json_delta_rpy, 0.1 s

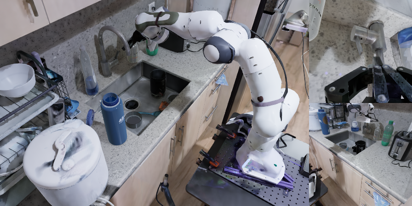R 863 -120 345, 66 27 -70, -37 93 1, 0. Camera 49 772 1095, 39 -58 -71, -83 -56 0

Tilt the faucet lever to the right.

{"arm": {"position": {"x": 8.6, "y": 3.1, "z": -8.5}, "rotation": {"roll": 0.1, "pitch": -0.6, "yaw": 0.2}}}
